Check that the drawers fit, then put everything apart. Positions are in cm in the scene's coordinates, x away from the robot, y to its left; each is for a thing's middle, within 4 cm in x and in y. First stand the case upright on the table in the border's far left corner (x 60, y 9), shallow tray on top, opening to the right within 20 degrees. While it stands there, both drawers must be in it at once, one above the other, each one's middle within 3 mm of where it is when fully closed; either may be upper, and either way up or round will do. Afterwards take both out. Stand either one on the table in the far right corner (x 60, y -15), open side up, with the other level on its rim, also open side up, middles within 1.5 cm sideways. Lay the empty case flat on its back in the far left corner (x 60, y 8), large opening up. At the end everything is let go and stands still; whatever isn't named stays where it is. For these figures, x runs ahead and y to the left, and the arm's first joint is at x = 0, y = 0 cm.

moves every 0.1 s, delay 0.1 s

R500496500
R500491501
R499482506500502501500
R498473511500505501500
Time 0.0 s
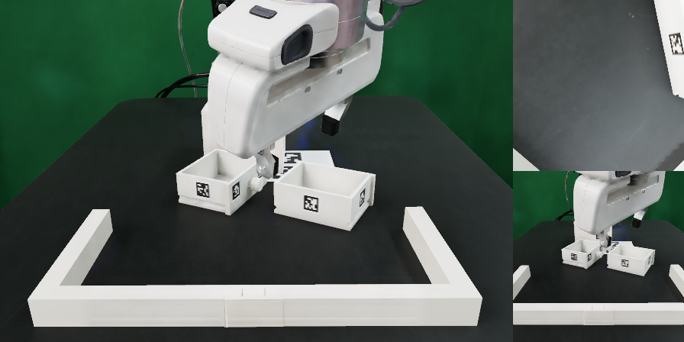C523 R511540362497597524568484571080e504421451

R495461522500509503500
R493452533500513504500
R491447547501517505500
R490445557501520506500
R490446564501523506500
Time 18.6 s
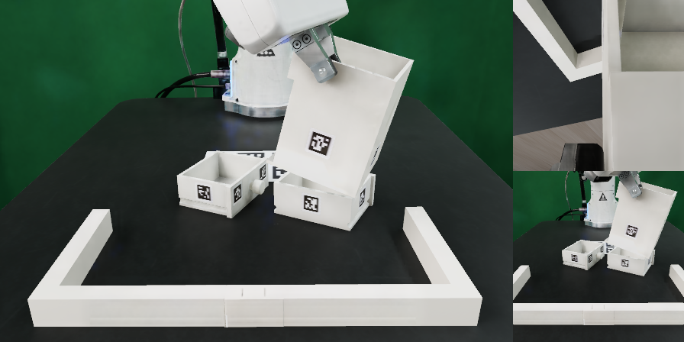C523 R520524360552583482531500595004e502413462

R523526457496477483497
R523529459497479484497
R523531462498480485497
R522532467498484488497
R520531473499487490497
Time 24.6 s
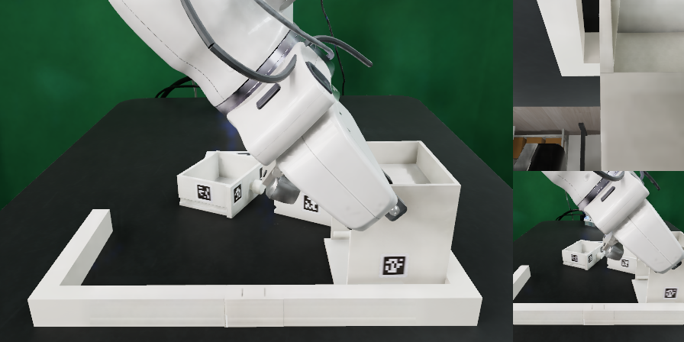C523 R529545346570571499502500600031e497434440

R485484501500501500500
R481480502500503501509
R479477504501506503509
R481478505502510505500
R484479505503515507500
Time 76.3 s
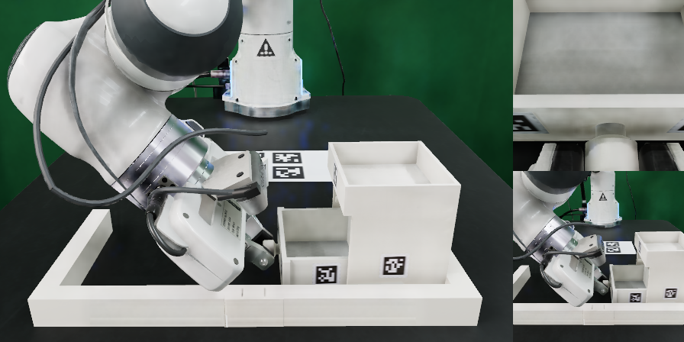C523 R504567359572570500501499400018e497443434

R514501502
R514501502
R514501502
R513501503
R513501503
R513501503
R512501503
R512501503
R512501503
R512501503
R511501503
R511501503
R511501503
R511501503
R510501503
R510501503
R510501503500503500490
R510501503500503500490
R509501503500503500490
R509501503500503500490
R509501503500503500490
R509501503500503500490
R508501503500503500490
R508501503500503500490
R508501503500503500490
R508500503500503500490
R508500503500503500490
R507500503500503500490
R507500503500503500490
R507501503500503500490
R507501503500503500490
R507500503500503500490
R506500503500503500490
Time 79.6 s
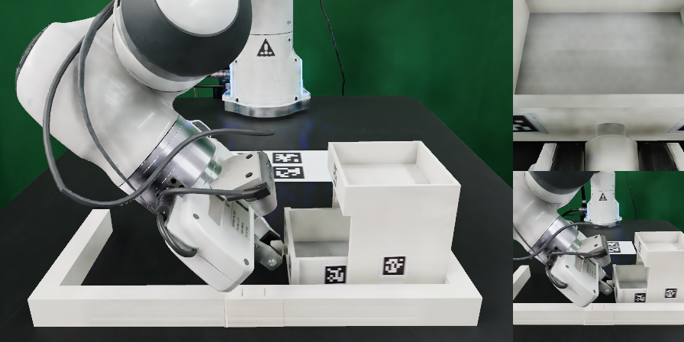C523 R506567358572569501501499400018e497443434

R506500503500503500490
R506500503500503500490
R508500504500504500490
R509500504500504500490
R511500504500504500490
R512500504500504500490
R514500504500504500490
R515500504500504500490
R515500504500504500490
R515500504500504500490
R515500504500504500490
R515500504500504500490
R515500504500504500490
R515500504500504500490
R515500504500504500490
R515500504500504500490
R515500504500505500490
R515500504500505500490
R515500504500505500490
R515500504500505500490
R515500504500504500490
R515500504500504500490
R515500504500504500490
R515500504500504500490
R515500504500505500490
R515500504500505500490
R515500504500505500490
R515500504500504500490
R515500504500504500490
R515500504500504500490
R515500504500504500490
R515500504500505500490
R515500504500505500490
R515500504500505500490
R515500504500505500490
R515500504500504500490
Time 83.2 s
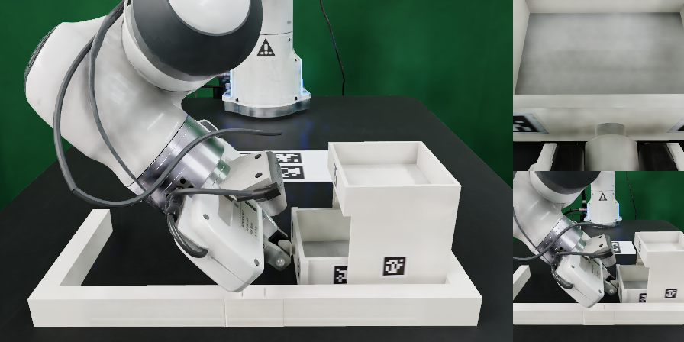C523 R508567358572569501501500400018e498443434

R515500504500504500490
R515500504500504500490
R515500504500505500490
R515500504500505500490
R515500505500505500490
R515500505500505500490
R515500505500504500490
R515501505500504500490
R515501505500504500490
R515501505500504500490
R515501505500504500490
R515501505500504500490
R515501505500505500490
R515500505500505500490
R515500505500505500490
R515500505500504500490
R515500504500504500490
R515500504500504500490
R515500504500504500490
R515500505500504500490
R515500505500505500490
R515500505500505500490
R514500505500505500490
R514500505500504500490
R514500504500504500490
R514500504500504500490
R514500504500504500490
R514500505500504500490
R513500505500505500490
R513500505500505500490
R513500505500505500490
R513500505500505500490
R513500505500505500490
R513500504500505500490
R512500504500504500490
R512500505500504500490
R512500505500505500490
R512500505499505500490
R512500505499505500490
R512500505499505500490
R511500504499504500490
R511500504499504500490
R511500504500504500490
R511500504500504500490
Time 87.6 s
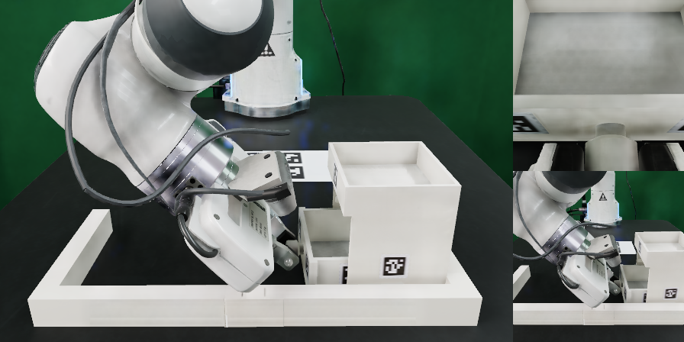C523 R510567358572570501501500400018e499442434

R511500504500504500490
R511500504499504500490
R511500504499504500490
R510500504499504500490
R510500504499505500490
R510500505499505500490
R510500505500505500490
R510500505499505500490
R510500505500505500490
R510500505499505500490
R509500505499505500490
R509500505499505500490
R509500505499505500490
R509500505500505500490
R511500505500505500490
R512500506500506500490
R514500506500506500490
R515500506500506500490
R515500506500505500490
R515501506500505500490
R515500506499505500490
R515500506499505500490
R515500506499505500490
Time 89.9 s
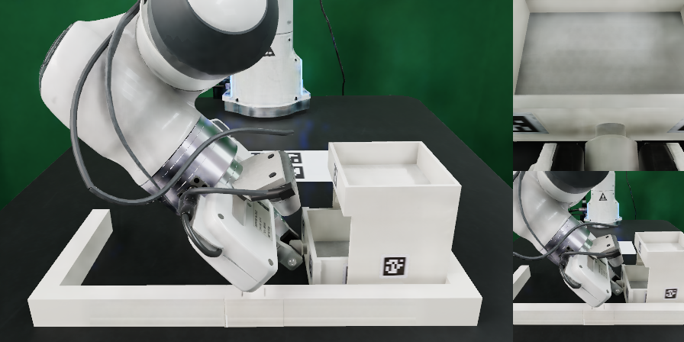C523 R510567358572570500501500400018e499442434

R515501506500505500490
R515501506500505500490
R515501506500505500490
R515500506500505500490
R515500506500504500490
R515500506500504500490
R515501506500504500490
R515501506500504500490
R515500506500504500490
R515500506499504500490
R515500506499504500490
R515500506499504499490
R515500506499504499490
R515500506500504499490
R515500506500504499490
R515500506500504500490
R515500506500504500490
R515500506499504500490
R515501506499504500490
R515500506499504499490
R515500506500504499490
R515500506500504499490
R515500506500504499490
R515500506500504500490
R515500506499504500490
R515500506500504500490
R515500506499504500490
R515500506499504499490
R515500506499505499490
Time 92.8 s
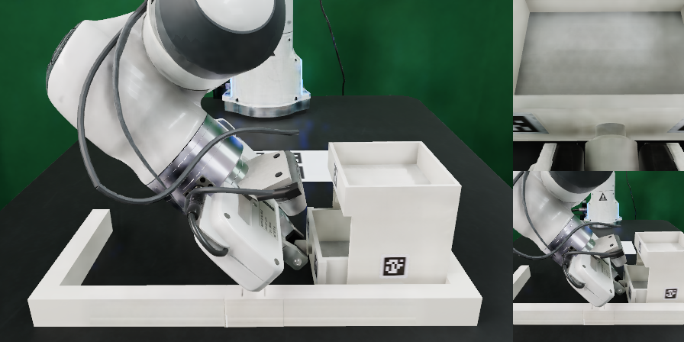C523 R512567359572570500500500400018e499442434

R515500506500504499490
R515500506500504499490
R515500506500504500490
R515500506500504500490
R515500506500504500490
R515500506499504500490
R515500506499504499490
R515500506499504499490
R515500506499504499490
R515500506499504500490
R515500506499504500490
R515501506500504500490
R515501506500504500490
R515500506500504499490
R515500506499504499490
R514500506499504499490
R514500506499504499490
R514500506499504500490
R514500506500504500490
R514500506500504500490
R514500506500504500490
R514500506500504500490
R514500506499504500490
R514500506499504500490
R514500506499504499490
R514500506499504499490
R514500506499504499490
R514500506499504500490
R514500506500504500490
R514500506500504500490
R514500506500504500490
R514500506499504500490
R514500506499504500490
R514500506499504499490
R514500506500504499490
R514500506500504499490
R514500506499504500490
R514500506499504500490
R514500506500504500490
R514500506500504500490
R513500506500504500490
R513500506500504499490
R513500506499504499490
R513500506499504499490
R513500506499504500490
R513500506499504500490
R513500506499504500490
R512500506499504500490
R512500506500504500490
R512500506500504500490
R512500506500504500490
R512500506499504500490
R512500506499504500490
R512500506499504500490
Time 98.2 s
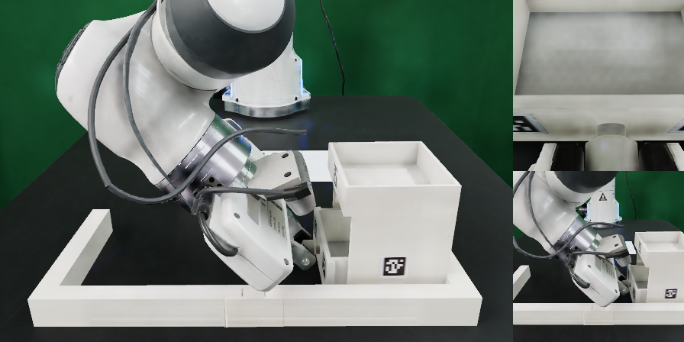C523 R514567359572570500500500400018e500442435

R512500506499504500490
R514500506500505500490
R516500507500505500490
R516500507500505500490
R516500507500505499490
R516500507500505499490
R516500507500504499490
R516500507500504499490
R516500507500504500490
R516500507500504500490
R516500507500504500490
R516500507499504500490
R516500507499504499490
R515500507499504499490
R515500506500504499490
R515500506500504499490
R515500506500504499490
R515500506500504500490
R515500506500504500490
R515500507499504500490
R515500507499504500490
R515500507499504499490
R515500507500504499490
R515500507500504499490
R515500506500504499490
R515500506500504500490
R515500506500504500490
R515500506500504500490
R515500506499504500490
R515500506499504500490
R515500506499504500490
R515500506499504500490
R515500506500504499490
R515500506500504499490
R515500506500504499490
R515500506500504500490
R515500506500504500490
R515500506500504500490
R515500506499504500490
R515500506499504499490
R515500506499504499490
R515500506499504499490
R515500506499504500490
R515500506499504500490
R515500506499504500490
R515500506500504500490
R515500506500504500490
R515500506500504500490
R515500506500504500490
R515500506500504500490
R515500506499504500490
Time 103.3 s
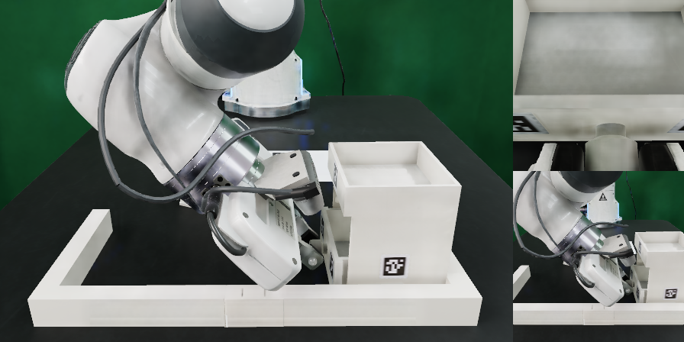C523 R516567359572570500500500400018e501441435

R515500506499504499490
R515500506499504499490
R515500506499504499490
R515500506499504500490
R515500506499504500490
R515500506500504500490
R515500506500504500490
R515500506500504500490
R515500506500504500490
R515500507500504500490
R515500507500504499490
R515500507499504499490
R515500507499504499490
R515500506499504500490
R515500506499504500490
R515500506499504500490
R515500506500504500490
R515500506500504500490
R515500506500504500490
R515500506500504500490
R515500506500504500490
R515500506500504500490
R514500506499504499490
R514500506499504499490
R514500506499504499490
R514500506499504500490
R514500506499504500490
R514500506499504500490
R514500506500504500490
R514500506500504500490
R513500506500504500490
R513500506500504500490
R513500506499504500490
R513500506499504500490
R513500506499504500490
R514500507499503500490
R516500507500503500490
R516500507500503500490
R516500507500503500490
R516500507499503500490
R516500507500503500490
R516500507500503499490
R516500507500503499490
R516500507500503499490
R517500507500503499490
R517500507500503499490
R517500507500503499490
R517500507500503499490
R517500507500503499490
R517500507500503499490
R517500507500503499490
R517500507500503499490
R517500507500503499490
R517500507500503499490
R517500507500503499490
R517500507500503499490
R517500507500503499490
R517500507500503499490
R517500507499503499490
R517500507500503499490
R517500507500503499490
R517500507500503499490
R514500506
R511500505499502499490
R508500504
R505500503500501500490
R505500502
R502500501500500499490
R500500500
R499500500
R499500500500499499522
R499500500500499499522
R498500500499500500517
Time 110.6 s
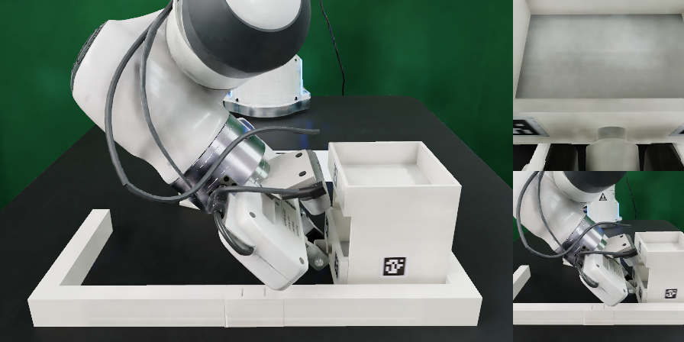C523 R517567359572569500500500400037e501441435

R497500499
R497500499
R497500499
R497500499
R497500499
R497500499
R497500499
R497500499
R497500499
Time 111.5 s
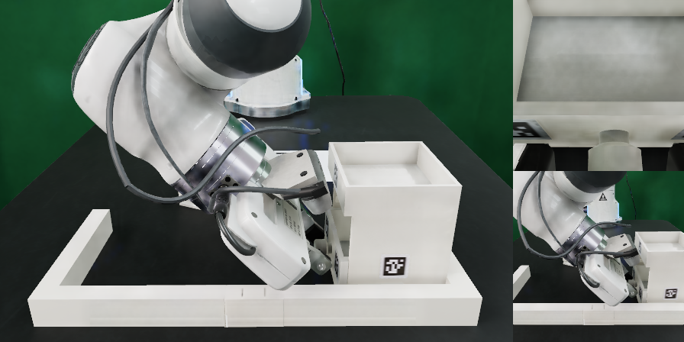C523 R517567359572569500500500400039e501441435

R497500499
R497500500
R497500500
R497500500
R498500500
hold
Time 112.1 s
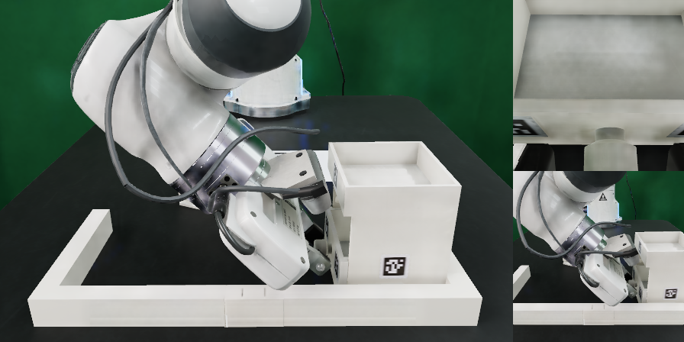C523 R517567358572570499500499400039e501441435

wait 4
R499499502
R497497502
R493492502
R490487502
R485478502
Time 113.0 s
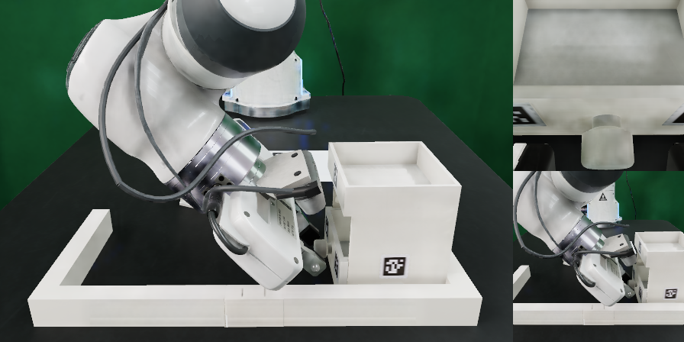C523 R515567358571570499499499400039e501441435

R481469502
R478461504
R476457507502498499500
R478459510503497499500
R480463513504498500500
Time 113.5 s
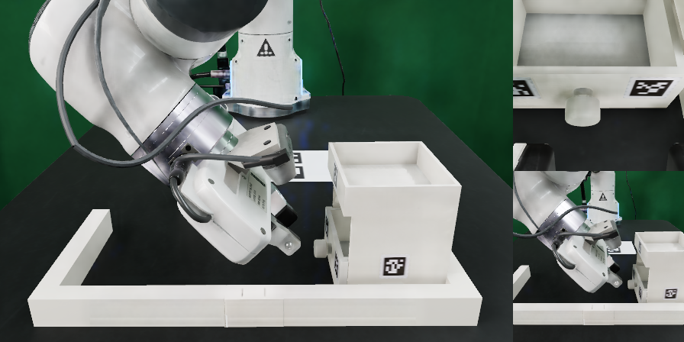C523 R507555355572569496499496400039e499437438

R485472513505498500500
R489478514505498500500
R494486514505498500500
R496490513505498500500
R497493513505498501500
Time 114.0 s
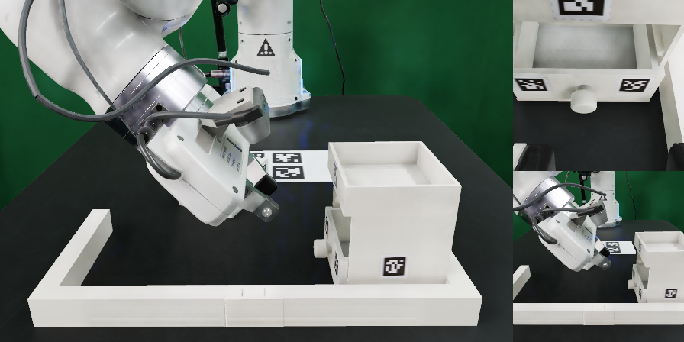C523 R504551356572569496499495400039e498433440

R497493512505498501500
R497493512505499501500
R497493512505499501500
R497493510504499500500
R498494507
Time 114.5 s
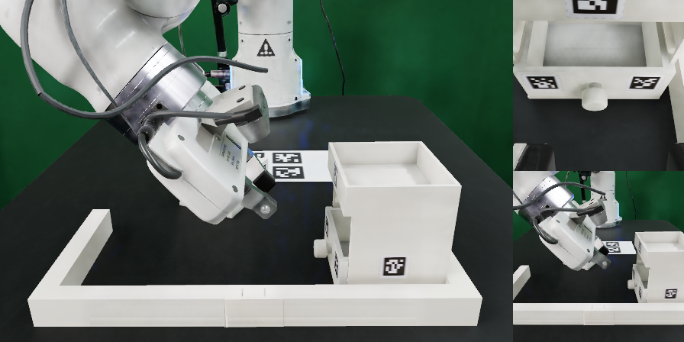C523 R504549358572570500500499400039e498432441

R500496504
hold
R502501500
R501502499
R500502498
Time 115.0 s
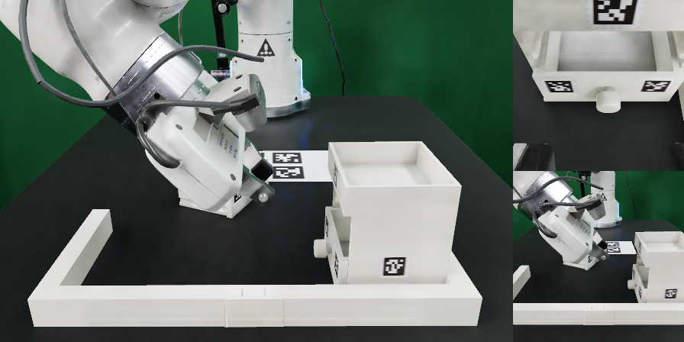C523 R504548359572569500500500400039e497431442

R499502498
R499502498
R499502498
R499502498
R499502498
R499502498
R499501499500498501491
R499501500500496501491
R498499501500492501495
R498496502499488501500
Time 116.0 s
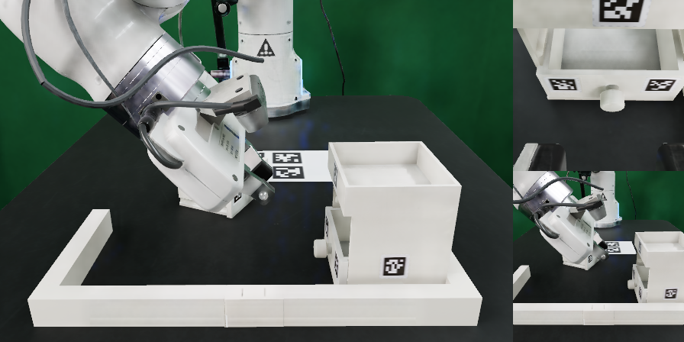C523 R503549360571571504504501400030e497431442

R498493504499483501500
R497492505498479502500
R496492507498475502500
R496492507498473502500
R496493508498473501500
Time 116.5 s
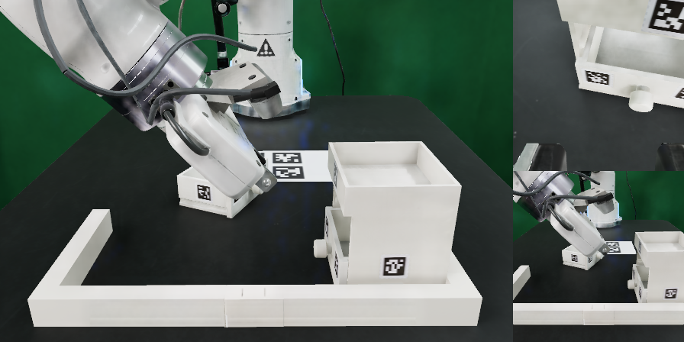C523 R502545364564573522531502405030e497431442

R496494507498472501500
R497497507497472501500
R498498506497471502500
R499499506497471502500
R500499507498471502500
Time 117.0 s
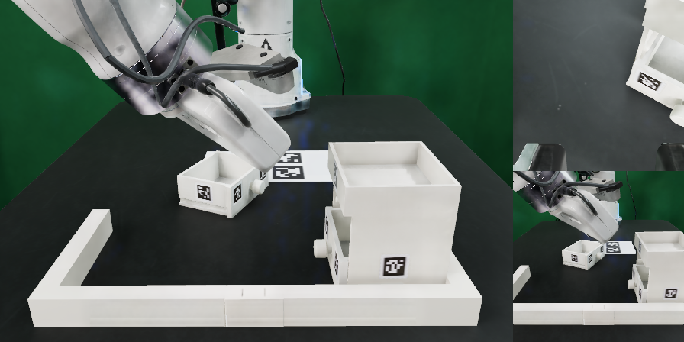C523 R500543369551576539560501420030e498431442

R500499507498471501500
R499499507498471501500
R498499507497471500500
R498499507497471500500
R499498508497471500500
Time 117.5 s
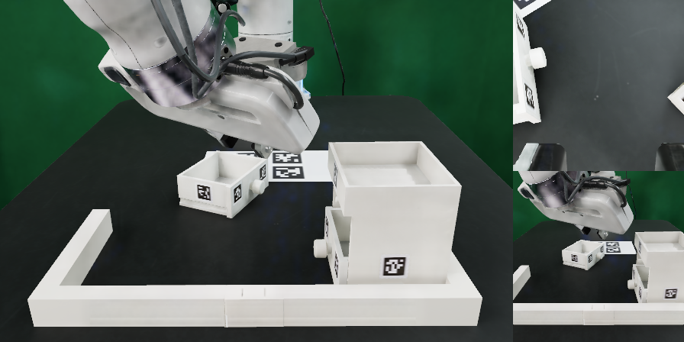C523 R498542372534579550582501442030e500431441

R499497509498471500500
R500496509497471500500
R500495510497471500500
R501494511497472499500
R501494513496472499500
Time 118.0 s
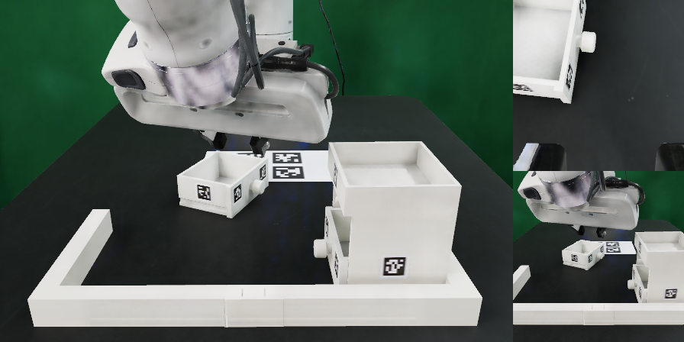C523 R496543374514581557596502474030e504431442

R501495516496472498500
R501496518496471498500
R501496519496471498500
R501496519496471497500
R501497519496471497500
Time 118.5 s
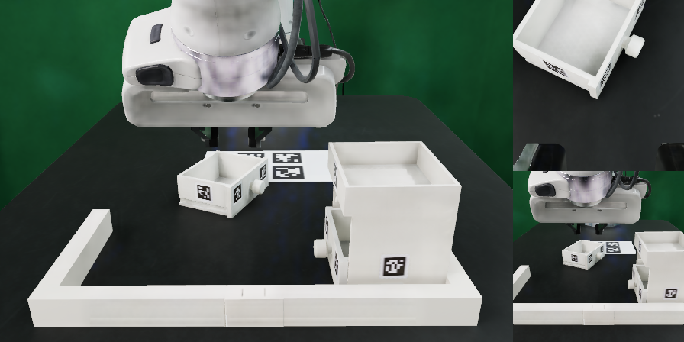C523 R494543377492584554599502511030e507427445

R501497519497471497500
R501497520497472497500
R501498520497472497500
R501498520497471496500
R501498520497471496500
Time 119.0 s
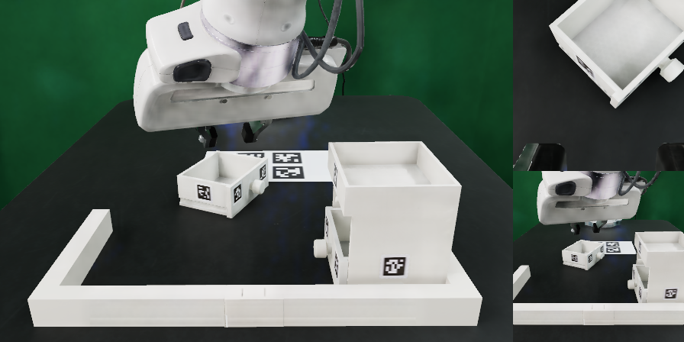C523 R492544380478586546591502541030e508423449

R501498520497471496500
R501499521498472496500
R501500521498472496500
R501500521499472496500
R502499518499479496500
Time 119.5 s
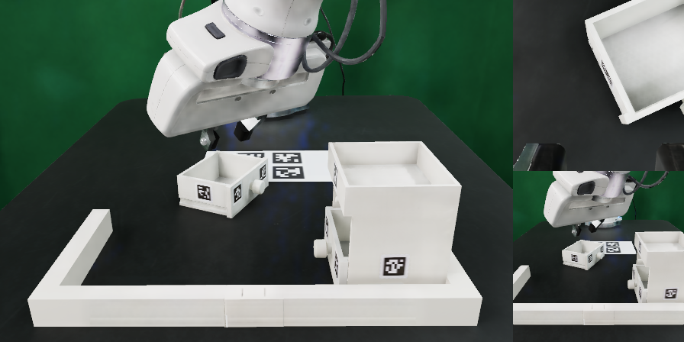C523 R491545384466588533572502569030e508418454

R502499517500481496500
R501499515499481496500
R501499514499482497500
R500500515500483497500
R500499515500483497500
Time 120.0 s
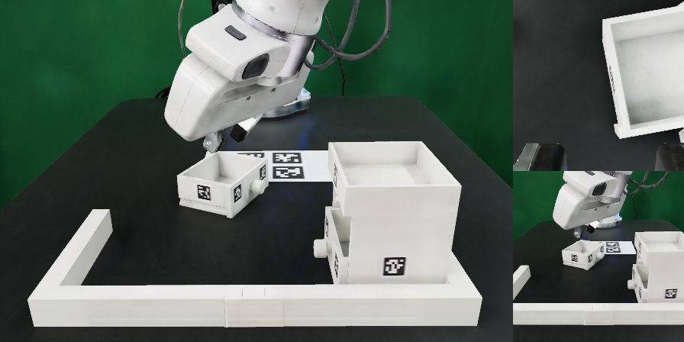C523 R491547387462590523554501584030e508416457

R499499514500486497500
R499498512500489497500
R498496511501492498500
R497496509501495499500
R497495508500496499500
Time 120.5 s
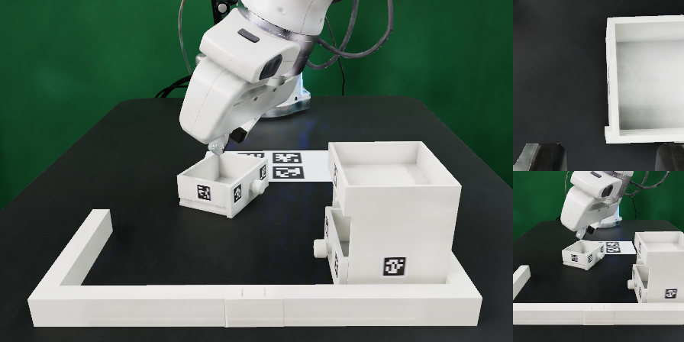C523 R491548388461590519546501589030e507415459

R497496508500497499500
R498496508
R498496507
R500496505
R501497502
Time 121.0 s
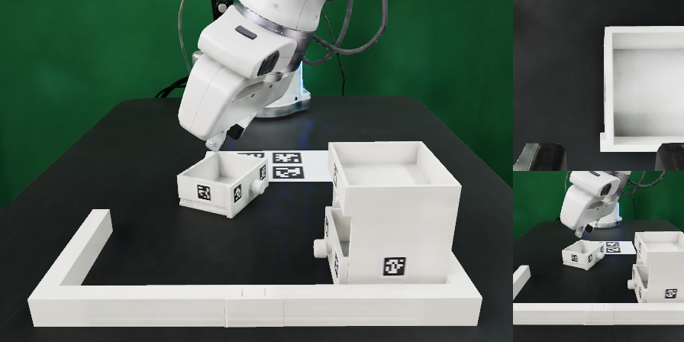C523 R490547390462591518544500590030e507414460

hold
hold
R501502499
R500502499
R500502499
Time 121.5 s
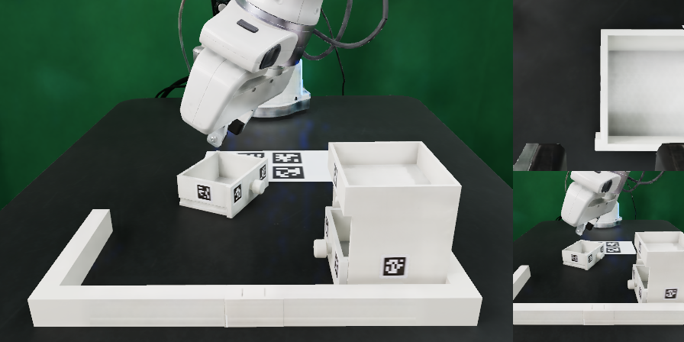C523 R491546390462591518543500590030e507413461

R499502499
R500502499
R500502499
R500502499
R500502499
R499504499
R498506500
R496511501
R494515501
R492521502
R490526503
R488529504
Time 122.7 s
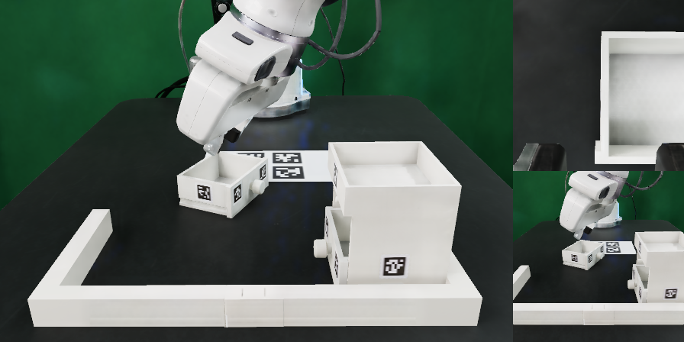C523 R488551391462591518542500591030e507415458

R487530504
R490523503
R491521502
R492517501
R492515500
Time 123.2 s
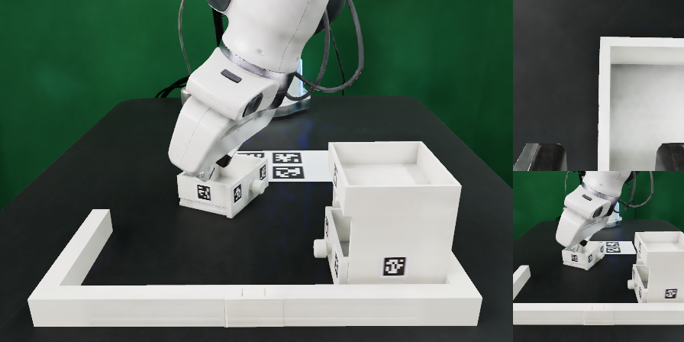C523 R486559393462590518542499591030e507419454

R492514500
R492513500
R492513499
R493510499
R494510498
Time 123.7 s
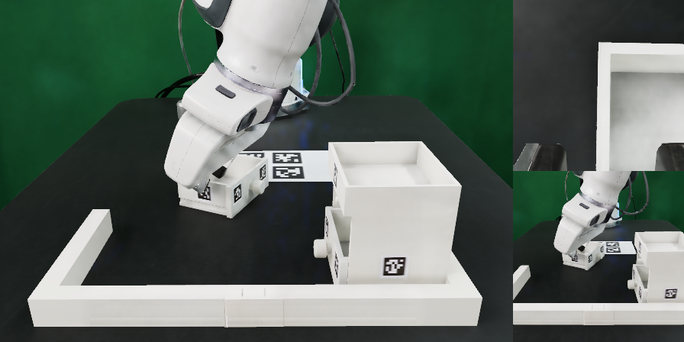C523 R484563394462590518542499591030e507421451

R494509498
R494508497
R494507497
R495506497
R496505496
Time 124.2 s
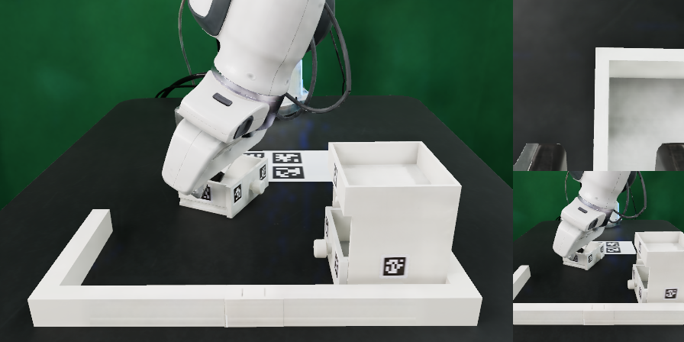C523 R483565394462590518542499591030e507422450

R496504496
R496503496
R496503496
R497503496
R499503496
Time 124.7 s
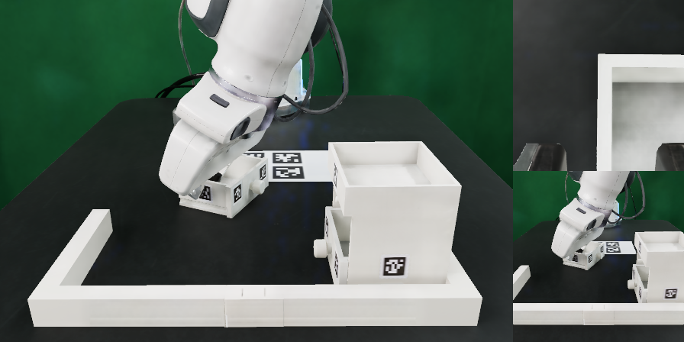C523 R482565394462591518543500590030e507422450

R501502497
R502501498
hold
hold
hold
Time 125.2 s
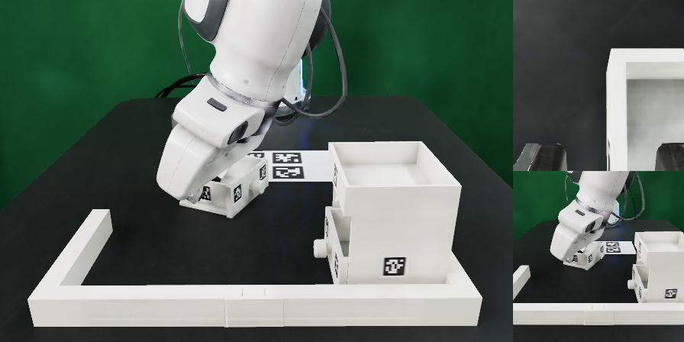C523 R483566393462591518544501590030e506423449

hold
hold
R499499501501500500469
R499499501501500500469
R499499501501500500485
hold
